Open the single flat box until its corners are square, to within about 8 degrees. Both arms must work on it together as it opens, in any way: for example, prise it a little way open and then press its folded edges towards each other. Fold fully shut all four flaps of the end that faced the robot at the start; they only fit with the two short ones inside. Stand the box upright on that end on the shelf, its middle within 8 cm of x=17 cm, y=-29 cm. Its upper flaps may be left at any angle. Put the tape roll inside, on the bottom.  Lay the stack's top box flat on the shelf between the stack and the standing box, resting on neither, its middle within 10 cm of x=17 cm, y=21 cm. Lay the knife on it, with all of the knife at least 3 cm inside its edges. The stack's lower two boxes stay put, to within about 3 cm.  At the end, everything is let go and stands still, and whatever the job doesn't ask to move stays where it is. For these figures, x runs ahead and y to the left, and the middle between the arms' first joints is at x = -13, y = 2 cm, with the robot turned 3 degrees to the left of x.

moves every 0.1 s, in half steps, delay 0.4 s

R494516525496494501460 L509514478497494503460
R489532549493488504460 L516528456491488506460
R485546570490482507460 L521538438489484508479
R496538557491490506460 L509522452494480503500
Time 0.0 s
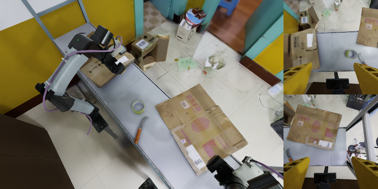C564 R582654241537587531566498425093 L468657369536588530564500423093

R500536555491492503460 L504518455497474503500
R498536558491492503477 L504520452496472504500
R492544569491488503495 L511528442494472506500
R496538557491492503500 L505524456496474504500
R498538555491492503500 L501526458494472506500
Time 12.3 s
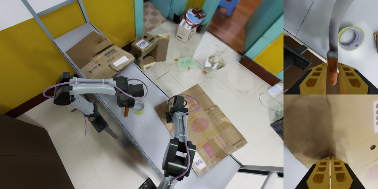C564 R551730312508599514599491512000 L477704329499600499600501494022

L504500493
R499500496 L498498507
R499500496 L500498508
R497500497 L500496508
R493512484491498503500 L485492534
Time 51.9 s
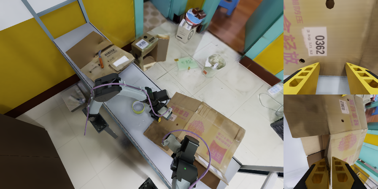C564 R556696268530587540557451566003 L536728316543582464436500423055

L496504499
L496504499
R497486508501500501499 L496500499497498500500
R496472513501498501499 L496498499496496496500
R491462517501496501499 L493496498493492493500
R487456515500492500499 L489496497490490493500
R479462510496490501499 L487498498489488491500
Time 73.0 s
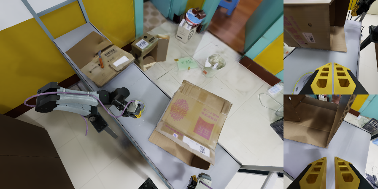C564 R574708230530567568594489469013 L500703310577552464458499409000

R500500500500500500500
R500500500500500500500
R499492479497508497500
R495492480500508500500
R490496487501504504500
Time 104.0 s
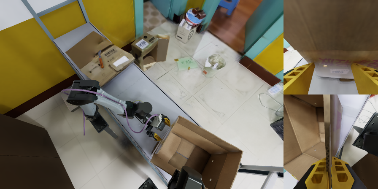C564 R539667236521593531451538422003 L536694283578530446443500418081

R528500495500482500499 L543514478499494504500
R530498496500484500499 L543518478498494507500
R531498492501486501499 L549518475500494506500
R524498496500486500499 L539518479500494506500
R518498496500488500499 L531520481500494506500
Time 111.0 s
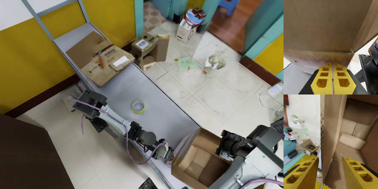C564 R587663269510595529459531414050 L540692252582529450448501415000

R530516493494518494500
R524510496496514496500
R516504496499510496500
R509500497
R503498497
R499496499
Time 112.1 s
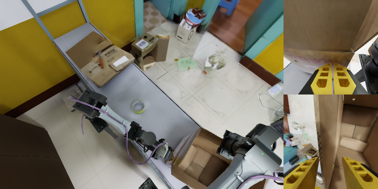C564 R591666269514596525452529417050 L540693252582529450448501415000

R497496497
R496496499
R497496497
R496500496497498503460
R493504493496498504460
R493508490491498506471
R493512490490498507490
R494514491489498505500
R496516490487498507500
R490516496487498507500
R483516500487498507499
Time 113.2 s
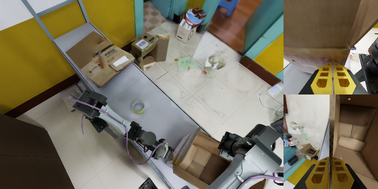C564 R590667268513596524452527417003 L540693253581529450448501415000

R477516502487498507499
R472516505487500507499
R467516506489500505499
R464516509490498507499
R464518509489498508499
R463520508490500510499
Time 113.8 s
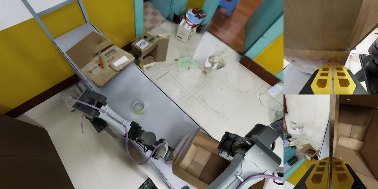C564 R590667269513596523452527417003 L540693253582529450448501415000

R462520509491500511499
R460522511491500511499
R463522508491500514499
R465524506491500514499
R467524504491500514499
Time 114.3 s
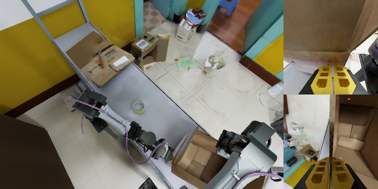C564 R588666270516596522453527416003 L540693253581530450448501415000

R467524504493500515499
R467524504493500515499
R467524504493500515499
R472524502491500514499
R472524502493500515499
R472524502493500515499
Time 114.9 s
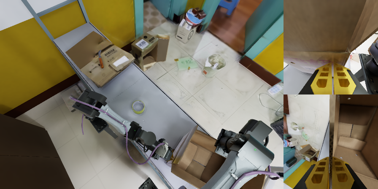C564 R587666271517596521453527416003 L540693253581530450448501415000

R472524502493500515499
R472524502493500515499
R472524502493500515499
R472524502493500515499
R473524501493500515499
R472524502493500515499
R472524502493500515499
R466524505493500515499
R460524508493500515499
R456524512493500515499
R453526515493498515499
R450526515493498518499
R449528516494498520499
R452530513494498520499
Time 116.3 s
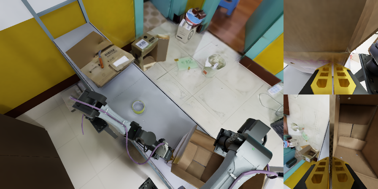C564 R586665271518596521453527416003 L540693253581530450448501415000

R456530512495498521499
R465532506495498524499
R470532504495498524499
R473532501495498524499
R479532498495498524499
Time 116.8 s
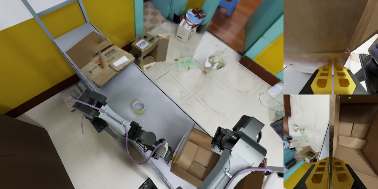C564 R584665272521596520453528416003 L540693253581530450448501415000

R485532495495498524499
R486532494495498524499
R486530497495496521499
R484528501494496520499
R483528503495494518499
R483528503494494517499
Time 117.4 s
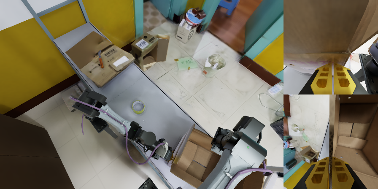C564 R585665271520596520452527417003 L540693253582529450448501415000

R483528503494494517499
R483528503494494517499
R483526503494494517499
R483526503494494517499
R482526504494494517499
R480526502494494517499
R480524502494494517499
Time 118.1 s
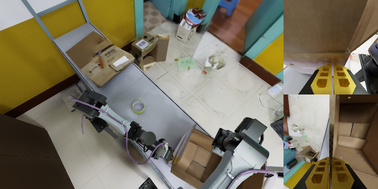C564 R585665271519596520451527417003 L540693253582529450448501415000

R480526502493494515499
R480524502493494515499
R480524502493494515540 L480482511
R480524502493494515540 L461462523
R486518503496496510533 L451456530
R499484499506498494510 L443464550503496509500
R503462494514500486505 L442490567505494517500
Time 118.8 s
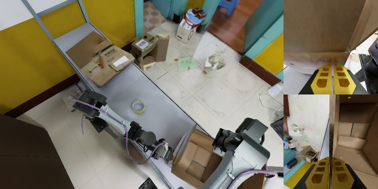C564 R585666271516597520451525417017 L540693253582529450448501415000

R504458493516500485500 L448520567508494523500
R506440492523500481500 L452542577509492527500
R512422489530500474500 L452556577511492531500
R514410486534502470500 L449564585511492534500
R519420488530504471500 L456554561508496528500
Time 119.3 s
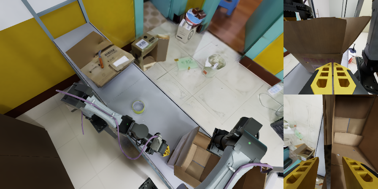C564 R581671271506598517451517415050 L532679261584524452450501413000

R514420492527498468500 L455552560508498528500
R509422497525490468500 L452554563507498530500
R504414496525486465500 L448558578508496534500
R506422497523490469500 L452552560508498528500
R486428505520486469500 L451554556508500528500
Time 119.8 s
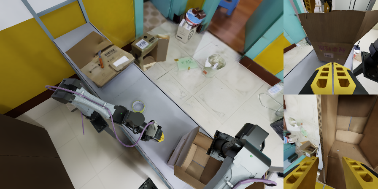C564 R579663268511596526453528416050 L528681275585533460457500410000

R466434514518480469500 L445560558508500531500
R447438517516474468500 L442562575508496534500
R462448512513482471500 L450554554505500528500
R463454511512482472500 L447554551504502530500
R460462516509482472500 L444558554504502533500
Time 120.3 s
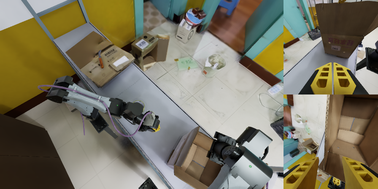C564 R574656268514593534465536414050 L523684290584543467464498407000

R444466520509476472500 L439558570505498534500
R464464512510484473500 L447550549502500528500
R469462511512488472500 L445546544502502528500
R466464516512486472500 L444546548502502528500
R447468523510480473500 L441544565502500531500
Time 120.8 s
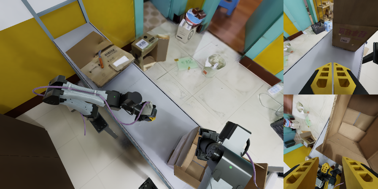C564 R558654272510593536485538409050 L518687306581553475472497404000

R470466518513488476500 L451532544501502524500
R474472519513490479500 L453526540500504523500
R471478522512490480500 L455518543500504523500
R456484532510484482500 L454516561500500523500
R473480529513490485500 L461516540500502520500
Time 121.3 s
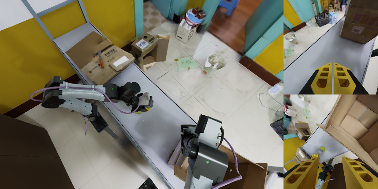C564 R545654275508593536503536407050 L512692319576563482479497402000

R480488534510492487500 L458526535497504523500
R478500543507490487500 L455534540495504527500
R462508556503484489500 L449534560495498530500
R475502549507490490500 L460528539494502525500
R478498552510490490500 L457528530492504524500
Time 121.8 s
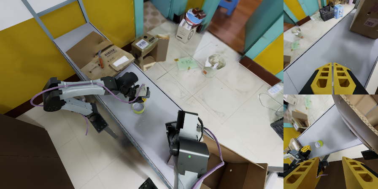C564 R533655278505593535520534408050 L506693332571569489485500401000

R474492553513486490500 L454528536492504524500
R458496563513480490500 L447530554492498527500
R473490559514484492500 L457526533491502522500
R478492563517484492500 L456526529491502522500
R478494569519482493500 L450526534491502522500
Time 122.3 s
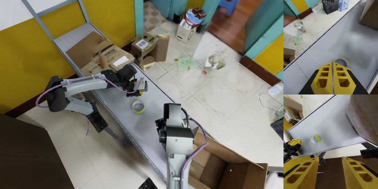C564 R523662283500596527533525409050 L501696347564577496491502400000

R466500577517476495500 L444526551491498525500
R473494570520482495500 L453524532490500521500
R480502572520482495500 L451524527490502521500
R486508575520482495500 L446526533490500524500
R483522586517478495500 L440526550490498524500
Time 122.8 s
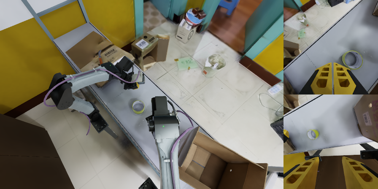C564 R515669289498598520546519413050 L494697361557582502497504400000

R487514576517482495500 L450526532490498521500
R490516582520482495500 L449526527488500522500
R494514583521482493500 L444526532488500525500
R493526593521478493500 L438526548490496527500
R494518583521482493500 L444526532488496522500
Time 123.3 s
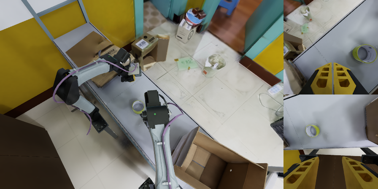C564 R510679297496599514557514419050 L488698374552585506502506400000

R494522583521482493500 L444528526487498524500
R494520589521480493500 L443528530487498524500
R494530597520478492500 L437528544487496524500
R496520588521482493500 L444528526485496522500
R496524582519482493500 L446528524485498522500
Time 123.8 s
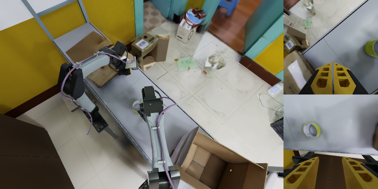C564 R508689305496599511567511426050 L481699386545589510505509401000

R496522585519480493500 L446528527485498522500
R493532596519478493500 L438530540484494524500
R496526579516482493500 L446530524484494521500
R497530578514482492500 L446530522484496521500
R496528582517480492500 L446530524483496522500
